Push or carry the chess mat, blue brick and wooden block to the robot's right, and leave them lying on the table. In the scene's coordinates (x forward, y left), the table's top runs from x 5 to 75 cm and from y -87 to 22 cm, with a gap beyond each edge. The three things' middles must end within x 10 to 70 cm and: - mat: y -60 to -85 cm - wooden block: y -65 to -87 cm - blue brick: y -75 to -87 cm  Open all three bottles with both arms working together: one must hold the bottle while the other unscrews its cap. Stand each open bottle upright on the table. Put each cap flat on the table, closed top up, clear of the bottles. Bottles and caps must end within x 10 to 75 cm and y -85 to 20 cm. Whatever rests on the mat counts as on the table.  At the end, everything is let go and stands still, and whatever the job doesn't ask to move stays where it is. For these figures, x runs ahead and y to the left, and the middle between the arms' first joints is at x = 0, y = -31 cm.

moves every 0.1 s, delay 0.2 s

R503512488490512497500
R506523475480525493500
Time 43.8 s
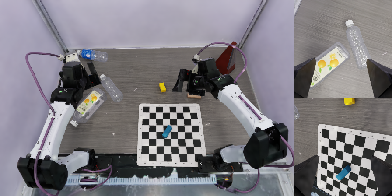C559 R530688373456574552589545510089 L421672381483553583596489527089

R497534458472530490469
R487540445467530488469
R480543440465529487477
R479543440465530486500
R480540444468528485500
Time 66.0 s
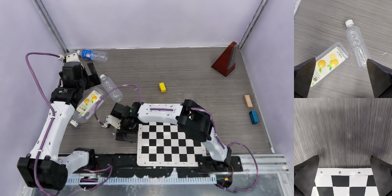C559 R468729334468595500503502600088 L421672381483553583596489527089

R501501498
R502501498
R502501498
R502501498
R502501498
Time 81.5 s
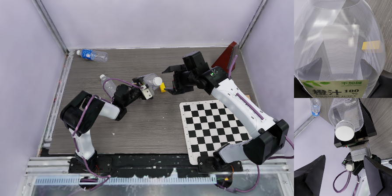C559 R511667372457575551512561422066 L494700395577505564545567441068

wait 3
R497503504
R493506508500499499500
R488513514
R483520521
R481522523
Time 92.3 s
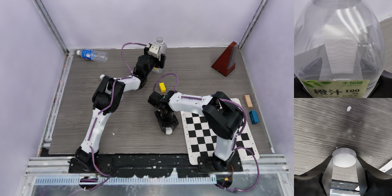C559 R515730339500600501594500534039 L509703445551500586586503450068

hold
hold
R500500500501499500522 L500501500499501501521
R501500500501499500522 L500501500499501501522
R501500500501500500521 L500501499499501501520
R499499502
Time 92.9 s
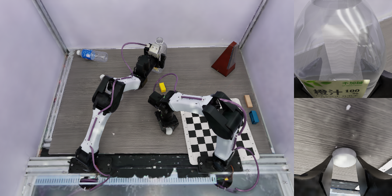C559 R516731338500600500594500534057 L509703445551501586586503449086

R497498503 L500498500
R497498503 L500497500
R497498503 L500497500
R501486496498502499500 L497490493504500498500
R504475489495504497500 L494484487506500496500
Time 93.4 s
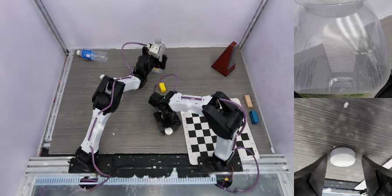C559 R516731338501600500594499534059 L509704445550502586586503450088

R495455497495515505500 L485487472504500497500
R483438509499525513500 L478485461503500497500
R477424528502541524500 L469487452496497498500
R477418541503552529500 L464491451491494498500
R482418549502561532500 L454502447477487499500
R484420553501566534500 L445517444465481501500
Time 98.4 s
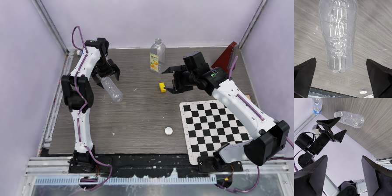C559 R510667373456573552512562423059 L438711401496600506582500557088

L499532502502498500500
L499528501501499500500
L498526500
L498522498500499500500
L498520496498499500500
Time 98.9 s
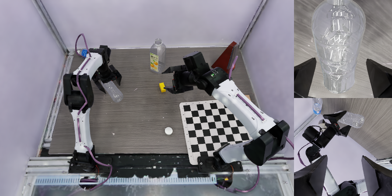C559 R510667373456573552512562423059 L438723400496600506581500558088

L499513498
L499509499
L499506498
L498505497
L498505497
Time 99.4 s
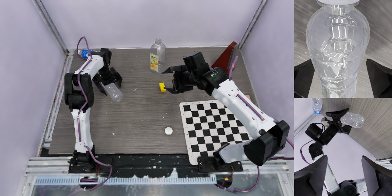C559 R510667373456573552512562423059 L438727400496600505581500558088

L499505497
L499505497499500500460
L499504497499500500460
L499502499500500500460
L499501499500500500460
L499501499500500500460
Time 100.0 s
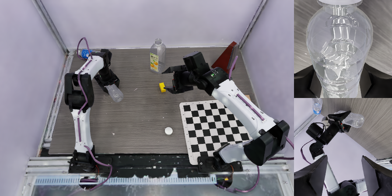C559 R510667373456573552512562423059 L438728399496600504581501559054

L499501499500500500460
L499501499500500500460
L498495496498500501490
L497490492497501501490
L499477502503504502490
L501465513510507503490
L508452524521515505490
L514439535532521506490
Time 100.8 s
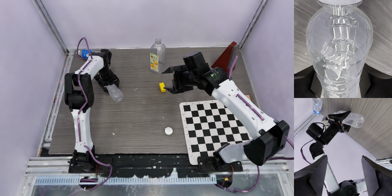C559 R510667373456573552512562423059 L438728399496600504581501558053

L527432534542530508490
L537434528547536510490
L543443520549540512490
L546449520552542513490
L548450521554543513490
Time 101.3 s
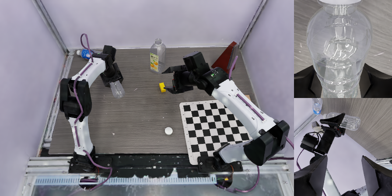C559 R510667373456573552512562423059 L446715402497594535594490533053

L549445522557543512490
L551438523559543510490
L553433520561543509490
L555431516561544507490
L558430510561545506490
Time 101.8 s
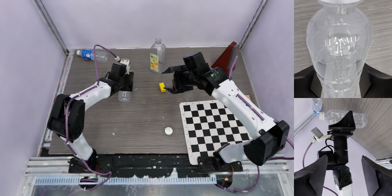C559 R510667373456573552512562423059 L463711398517569571597500477053

L559432505561546506490
L559432500561546505490
L557439497558545505490
L554451494555544506490
L546464495546538506490
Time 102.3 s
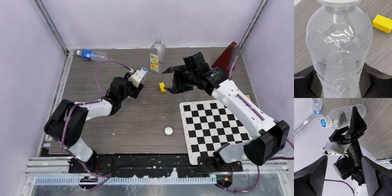C559 R510667373456573552512562423059 L479705396554531578572530438053

L539471496540532505490
L528470500532523502490
L520469503526516500490
L513467506520510498490
L509465507517506497490
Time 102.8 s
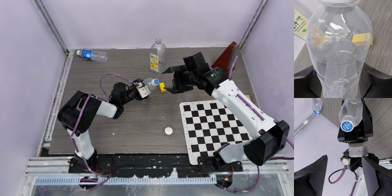C559 R510667373456573552512562423059 L492706393581513558541557429053

L507467508515504496490
L506469509513502496490
L505470509512502496490
L505472509511501497490
L504475508510501497490
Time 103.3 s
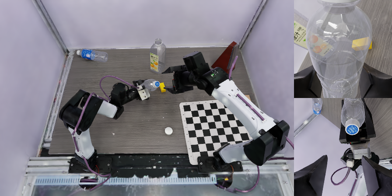C559 R510667373456573552512562423059 L493704392584509553537562431053

L502483505507500498490
L501492502503500499490
L500498501
hold
hold
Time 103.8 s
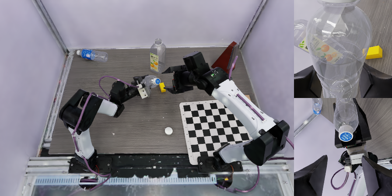C559 R510667373456573552512562423059 L495697395585502553538568437053

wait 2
R496505503500500499500
R492509506501500498500
R486518512502499496500
R481522517503499496500
R481521521504500498500
R482517522505500499500
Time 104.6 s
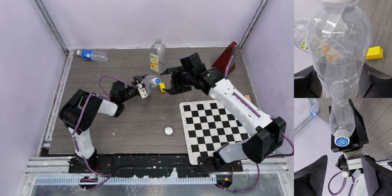C559 R508673374458576550515560421059 L495697395585501553538568437053

R487508518506500501500
R489501515506500502500
R493497510505500502500
R495495507505500502500
R496495505504500501500
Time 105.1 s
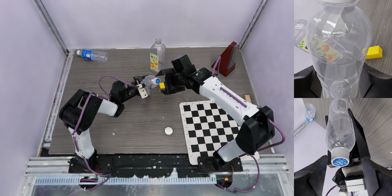C559 R504679379460576550516560422059 L495698395585502553538567437053

R497495504503500501500
R497494504503500501500
R497494504503500501500
R497495503503500501500
R497495503
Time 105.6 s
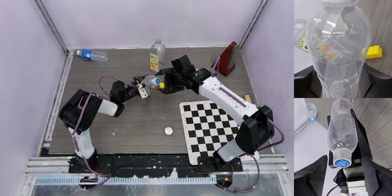C559 R503679380459576551516561422059 L495698395585502553538567436053

R498496502502500501460
R500498501501500500460
R500499501500500500460
R500499501500500500471
R500499500500500500472
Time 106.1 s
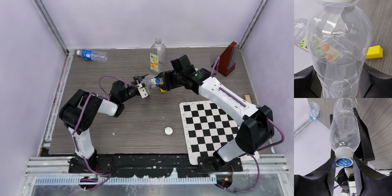C559 R503679380459574553515563424029 L494698395584502553538567437053

R500499500500500500471
R500498501510482487490
R500497501520465475490
R499496501529449463490
R499496499533441457490 L502500498
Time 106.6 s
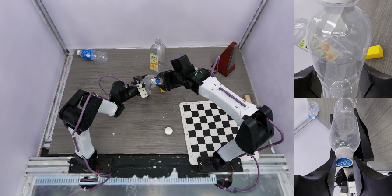C559 R502678381459574553528566430029 L494698395584502554539567437053

R500496497536437454490 L502500497
R502496497537436453490 L502500497
R502496496538435452490 L503500497
R502496495537434452490 L502500497
R502497495537434451490 L502500497
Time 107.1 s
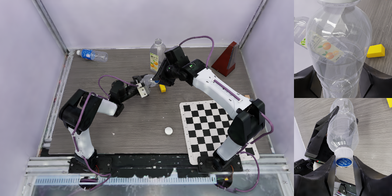C559 R501677382459574554584554490029 L493698396584502554539567437053

R502498495537434451490 L502500498
R502499496537434451490 L502500498
R502500496536435451490 L502499498
R502500497536435451490 L501498498
R502501497536435452490 L500498499
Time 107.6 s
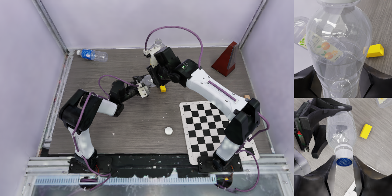C559 R500676380459573555573490568029 L494698396584503554539567436053

R503502497537435452490 L500498499
R503500497537434453490 L500496499
R504498497537434453490 L501494499
R503498498537435453490 L500494500
R505493496528453466490 L499495500
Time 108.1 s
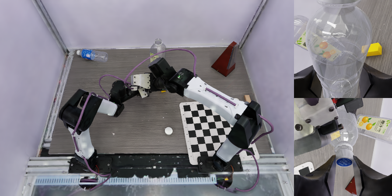C559 R500678378459574553488438578029 L494699395584504554538566435053

R506486493518470479490 L498496502
R509482491510485490490 L498496501
R513480488505493495490 L498500501
R513484489503497498490 L498504501
R512489491 L498508501497500501490
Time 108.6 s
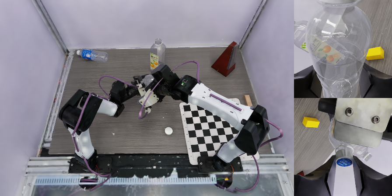C559 R501676376458574553436435540029 L495695395585500553539568438053

R510493494 L498509501497500501490
R508497495 L498509501497499501490
R507498495 L499509501497499501490
R507498494 L498509501497499501490
R506498495 L498508501497499501490
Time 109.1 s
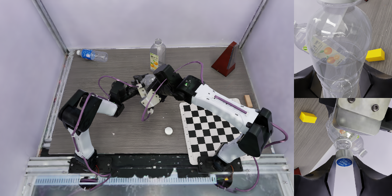C559 R502673376458573554435435538029 L495695395585500552538569438053

R505498496 L499508501497499501490
R503501498 L499508501
R501504498 L499507501
R499505499 L499506501
R499504499 L499505501
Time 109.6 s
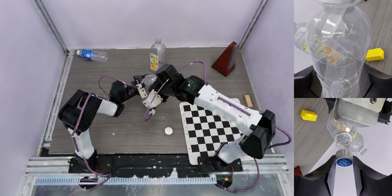C559 R503671374458573554435434538029 L495696395585500552538568438053

R499502501 L499504501
R499502501 L499503501
hold
R498501500
hold
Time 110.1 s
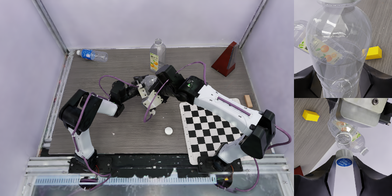C559 R504672374459574553434435538029 L495697395585502552538567436053

hold
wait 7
R511503497495512502490 L499498504499500499490
R522505492491525504490 L498497508498499497490
R526512484486538508490 L492497524494494492490
R526516476483547511490 L489496539492490488490
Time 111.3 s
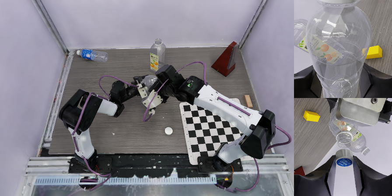C559 R505673374460574554437435543029 L494698395585502553538567436053

R519525474480555513490 L483494560488483482490
R515532475477562514490 L478491574487477477490
R512537478476566515490 L475492582484472473490
R511539478476568515490 L474496585482470471490
R510537478476569515490 L475494584482470471490
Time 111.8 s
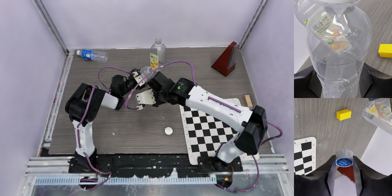C559 R509685366482585550487447584029 L487702416572500570562546436053

R507534479476569515490 L475494584483470471490
R504534481476569516490 L479491576487474474490
R504536483474569517490 L482490570491478476490
R504536486475566516490 L488498551494484482490
R502536490476563516490 L492505537497489487490
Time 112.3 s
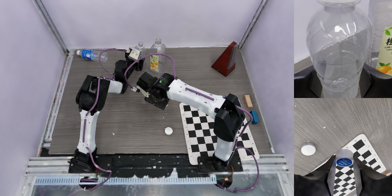C559 R510702360500595530561476575029 L479700447543494590590513458053

R505537492480553513490 L496515520497494493490
R509542492482544509490 L499519511498497496490
R509543491486530505490 L500515506
R506542493490519503490 L501507505
R503535493493510501490 L501500505502500499490
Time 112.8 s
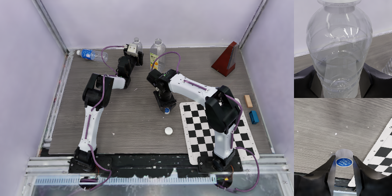C559 R514716359500600509596497529029 L477708455534497594594502466053

R503529493495505500490 L501501505
R503520495496503500490 L501501504
R505513496497502499490 L501501504
R504507497497501499490 L502501504
R505503498 L502501504
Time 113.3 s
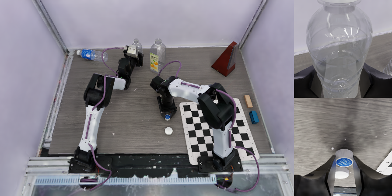C559 R515729357500600503598500517029 L477710455533495594594501467053

R505502497497500499490 L502501504
R506501496497500499490 L501501503
R506501496497500499490
R507500495497500498490
R507500495497500498490
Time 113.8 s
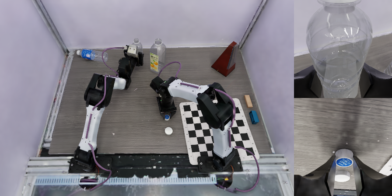C559 R514730357499600503599500517029 L477709456533494594594501467053

R506500495497500498490
R506500496498500498490
R505500496
R504500497
R503501497
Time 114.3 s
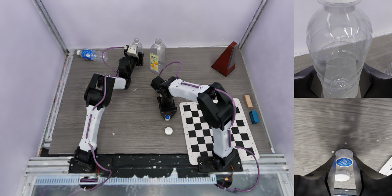C559 R515730357499600502599501516029 L477710456533494594594501467053

R503500497
R501500498
hold
hold
hold
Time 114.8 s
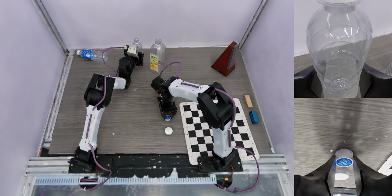C559 R515730356499600501599500516029 L477710456533495594594501467053

hold
hold
R499500501500500500522 L500500500500500500528
R499500501500500500522 L500500500500500500528
R499500501500500500521 L500501500500500500527
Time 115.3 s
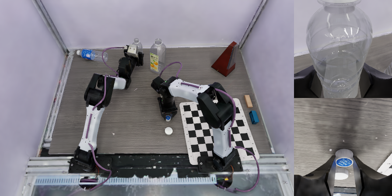C559 R516730356500600500599500516029 L477710456533495594594501467053

R498500502 L500497500
R498500503 L501494500
R498499503 L502492500
R498499503 L501493500
R500489497498502500500 L499486493505500499500
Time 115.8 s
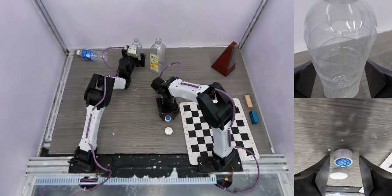C559 R516730355501600499599499516050 L477712456533497594594501467080

R502478490495504499500 L496479485508500498500
R494459496497513505500 L491483469506500497500
R483442506500522513500 L487482457503500497500
R477425519505537522506 L482477454499498492500
R477414528508548529506 L479472456496496487500
R481408532508558533500 L469479468489491478508
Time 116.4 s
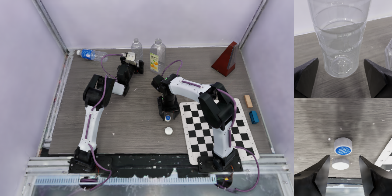C559 R515724355499600495600501507051 L473719446533502594594501467080

R484408534507562536500 L457494476480487472508
R486410535507565537500 L442501491474481465506
R487412537507566538500 L432508497468477461500
R490417530507561537500 L430508500465475459500
R492420525507555536500 L432509499463474457500
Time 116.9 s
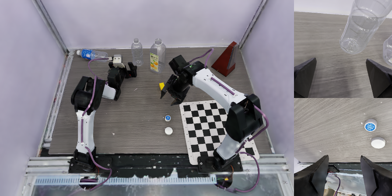C559 R513694366469593519576536446055 L459717437523513596594472481087

R493433518507542530500 L436504501463474456500
R492444512507531525500 L440500500464475455500
R493463509506519517500 L442498498464476455500
R493477507505511511500 L444498495464476456500
R495484507504507507500 L444495501469478459500
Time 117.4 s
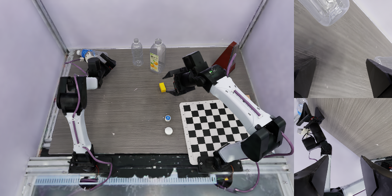C559 R512672371458579545523557421055 L428720441503545589569434531087

R496486506505504505500 L445499506472480463500
R496486504505503504500 L456508506478485471500
R496486504505502504500 L467511504483489478500
R496487503505501504500 L489511496487495485500
R498489502504501503500 L504506494491499489500
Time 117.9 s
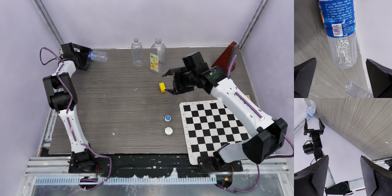C559 R511670372458577548515558420055 L400712450500562578527425560087

R499492501503500502500 L512504492494501493500
R500497500 L511502493496501495500
L509501495497501496500
R500503499 L509500495497501496500
R500503499 L508500496498501497500
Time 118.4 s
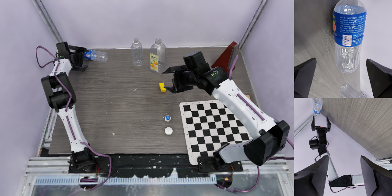C559 R510666373456573552512562423055 L396714450502568574518427566087

R500503499 L506499498
L505497500
L504497500
L502497500
L501497500
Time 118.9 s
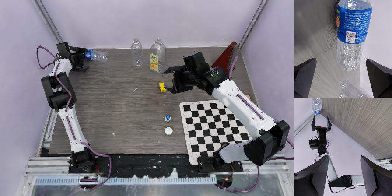C559 R510667373456573552512562422055 L398715449505569572516428568087

L499497500
L499497500
L499497500
L499497500
L499497500
L499498500
L499497500
L499498500
L499498500
L499498500
L499497500
L499496501
L499496501
